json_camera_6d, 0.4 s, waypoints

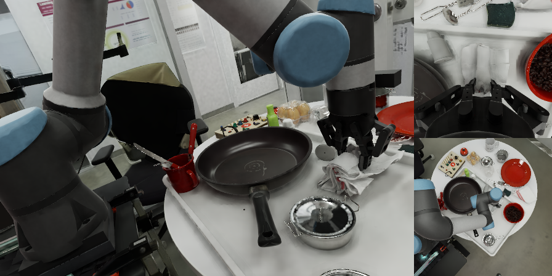R 294 43 474, 27 90 35, 50 18 -85, 27. Camera 350, -28 -90 -35
{"arm": {"position": [0.294, 0.043, 0.474], "rotation": [0.823, -0.405, 0.398, 0.500, 0.182, -0.847], "gripper": 0.027}}

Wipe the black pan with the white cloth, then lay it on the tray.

{"arm": {"position": [0.296, 0.042, 0.474], "rotation": [0.822, -0.406, 0.398, 0.500, 0.182, -0.847], "gripper": 0.042}}
